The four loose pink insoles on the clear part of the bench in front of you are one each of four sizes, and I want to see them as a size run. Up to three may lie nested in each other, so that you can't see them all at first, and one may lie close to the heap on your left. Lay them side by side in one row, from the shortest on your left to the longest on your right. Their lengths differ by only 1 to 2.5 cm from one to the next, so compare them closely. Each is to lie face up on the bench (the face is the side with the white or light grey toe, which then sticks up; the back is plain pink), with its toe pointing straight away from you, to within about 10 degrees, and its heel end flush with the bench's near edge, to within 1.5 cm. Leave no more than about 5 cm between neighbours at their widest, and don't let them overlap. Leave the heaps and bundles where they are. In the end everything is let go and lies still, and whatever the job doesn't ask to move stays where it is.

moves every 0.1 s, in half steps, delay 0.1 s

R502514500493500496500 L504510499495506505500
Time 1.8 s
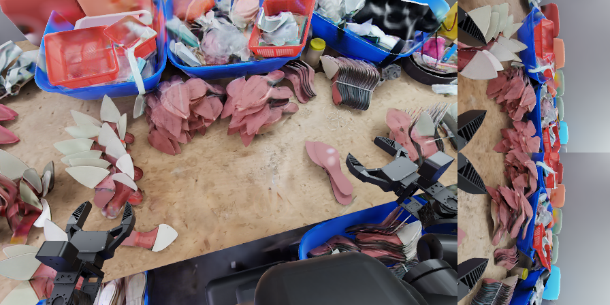C565 R585648328454528584588497548094e608671207 L421651291500527596600502500095e457672171

R503530503485500493500 L511520496492512510500
R507552506477500485492 L520542492484524519500
R509574506465500480492e577478559 L527560489477534524500e420430434
R513588507458502475486e583472589 L529574488469540528493e404418443
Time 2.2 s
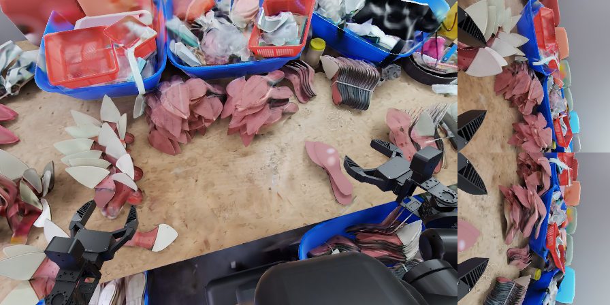C565 R586657329457543580588498548092e615669213 L424655290509535593598512487095e451666165

R519592508455502472489 L532580484467542532493
R518584500452500474489 L534578485469544532490
R535584491449502471493e632368602 L536578485469544530493
R544584477442504465495e622350608 L532576484469544530493
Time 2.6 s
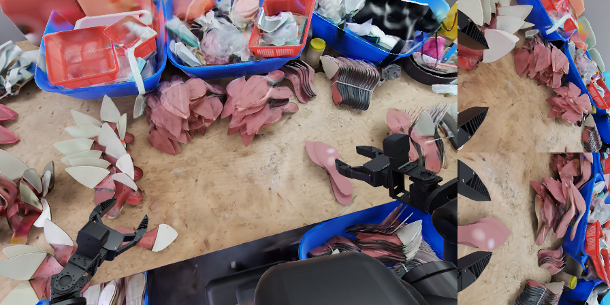C565 R588673329466568565587497549078e633659229 L430669288524557578584527454087e431650159

R550584468437504462500e617316613 L530574482469544532495
R554574467438506464500e596306606 L511566476469542532495
R560566468446508466500e566314594 L498558471469544532500
R548550477464506476500e530370562 L476550468471544533500
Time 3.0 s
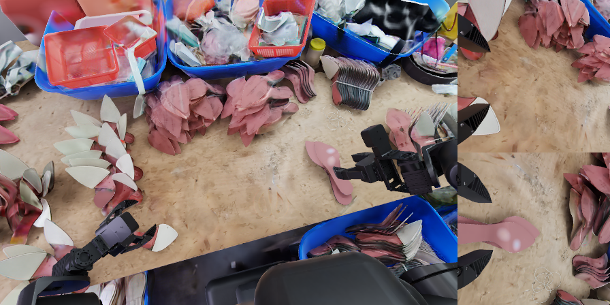C565 R592685325480590539587497550075e650634244 L434683284530578555558531425080e414636165

R522532484480502488500 L465544464471542533500
R508516491491500496500 L457540464471540533500
R504506499 L460538465471542533500
L460536467473542533500
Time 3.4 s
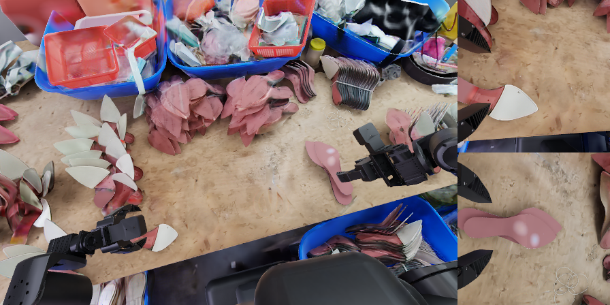C565 R597690323489595527587496549075e653617252 L428691277522593528524523406079e404624175

L460536467473540531500
Re502486502 L467532471476534526500
Re502484502 L472526476479528522500
L481520482485520515500
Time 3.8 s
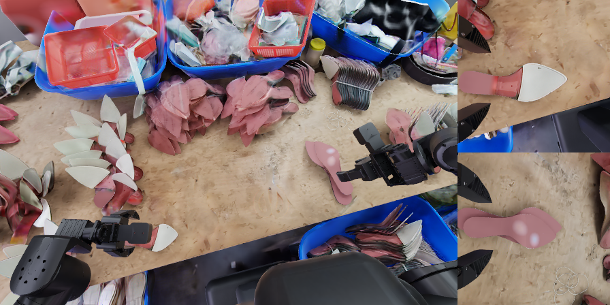C565 R597690323488595527587497549075e653617252 L421697271508599509496509400079e399617183

L488514487490514510500
L494508491495506505500
L497504495
L498504498
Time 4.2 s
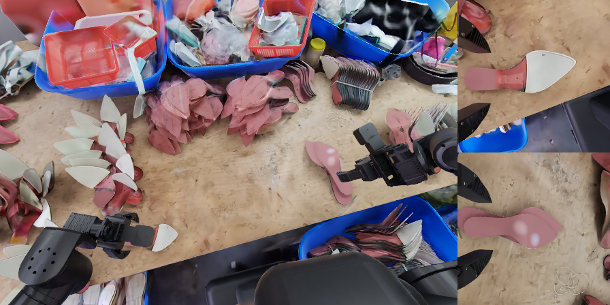C565 R597691323489596527587496549075e653616252 L419700269501600501485501401079e398615188

L498504498
L499504496
L500502498
hold
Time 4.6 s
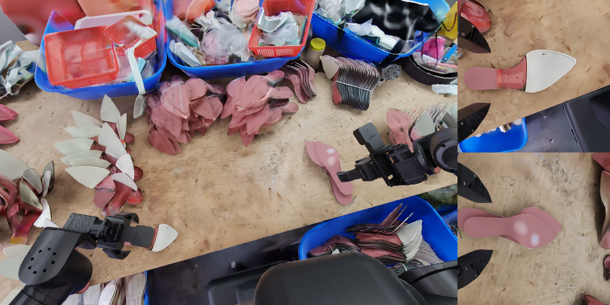C565 R597690323489596527587496549075e653616252 L419700269501600501485501401079e397614188

hold
L498516498500500500495
L498530498500500500495
L497550495498500500492
L497562497498500500494
L497556493
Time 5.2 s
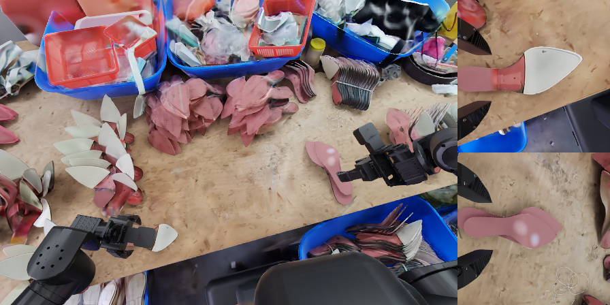C565 R597690323489596527587496549075e653616252 L418707269501600501485501401073e397614190

L497544493
L499532496
L499528496
L500516498500500500462
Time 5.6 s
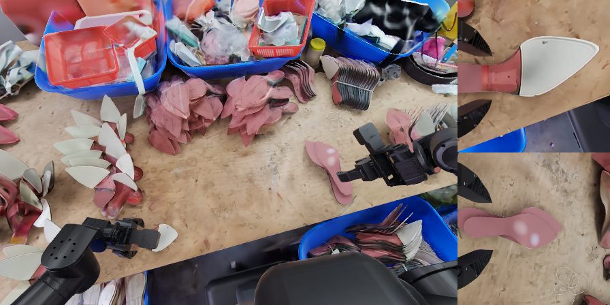C565 R597690323489596527587496549075e653616252 L418716268501600501485501401071e396612195

L500504498500500502462
L500500500500500500469
L502500500500500500484
L502500500500500500484
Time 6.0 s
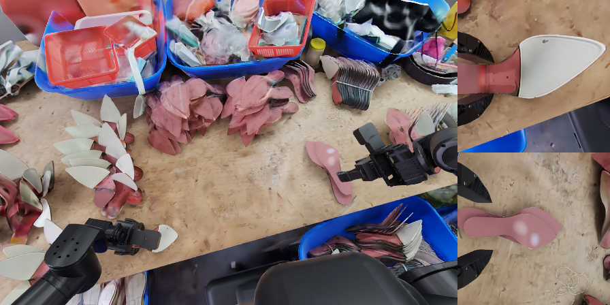C565 R597690323489596527587496549075e653616252 L418717268501600500485500401050e396612196

L502500500500500500484
L502486500
L500474500
L499454506
L500442508
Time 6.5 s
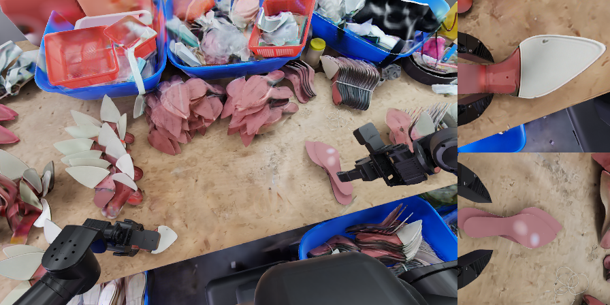C565 R597690323489596527587496549075e653616252 L418714267501600499486499401050e396613194

L500448510
L500460510
L498478508
L500490508
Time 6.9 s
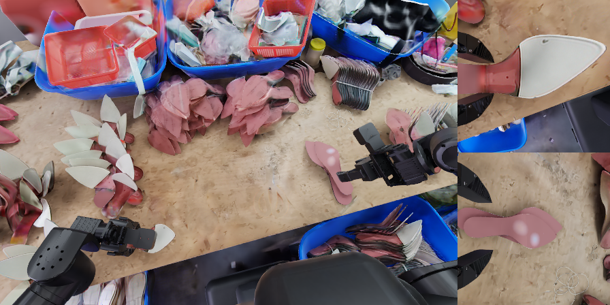C565 R597690323489596527587496549075e653616252 L418706267501600499486499401050e397614189

L499494504
L499496504
L499496504
L499496504
L499496504
hold
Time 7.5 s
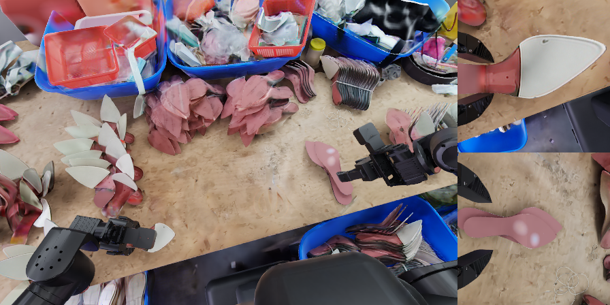C565 R597690323489596527587496549075e653616252 L418705268501600500485500401050e397614189

hold
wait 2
L514500503500492500490
L527502508500484500490
L557504512500470500490
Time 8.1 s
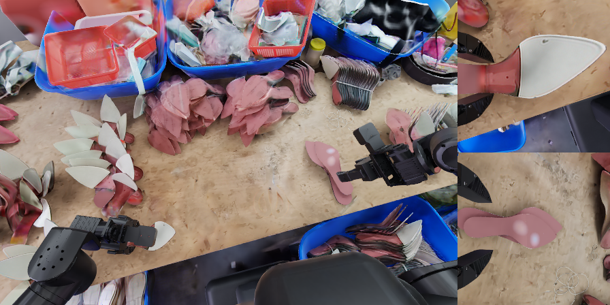C565 R597690323489596527587496549075e653616252 L419705269500600501490501401050e397613192

L574506516498458500490
L586506516498454498490
L554506505498472502490
L547504510500476502490
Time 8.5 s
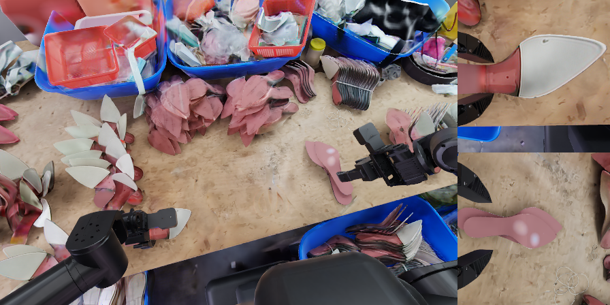C565 R597690323489596527587496549075e653616252 L433705273501600501520501402050e395607209

L541506507498474500490
L565502514498466502490
L584506518500450502490
L604506528500440500490e548558623
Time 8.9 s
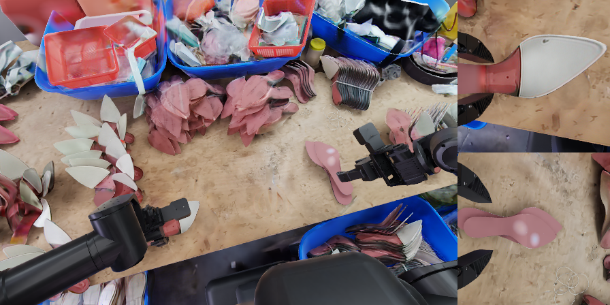C565 R597690323489596527587496549075e653616252 L442706275500600501540501408050e398606224

L621506526498430500490e554546622
L637504527496422499490e561532619
L651498532494410499490e564524614
L654496537493402503490e565522606
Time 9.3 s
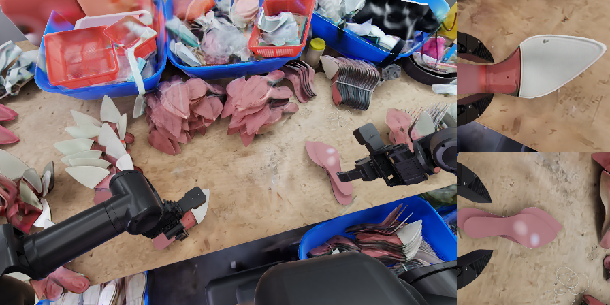C565 R597690323489596527587496549075e653616252 L457708278503600504563501422050e403611238

L644500537491396506490e566524596
L630506532488396510490e566530586
L612512522488408510490e561534570
L595516514491430506490
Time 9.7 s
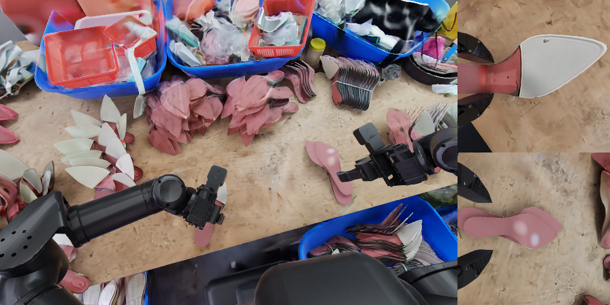C565 R597690323489596527587496549075e653616252 L483707286502600504595499470050e413615253

L590514511496444501490
L572524509498458500490
L557536502498470498490e542522532
L529540498496484499490e530508523
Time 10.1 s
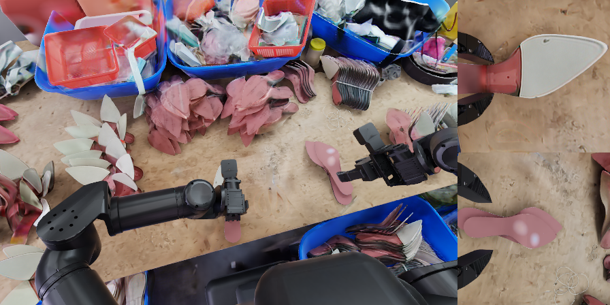C565 R597690323489596527587496549075e653616252 L499711290500600502600500509050e422622261

L505538497
L496524499
L497512493
L499506496
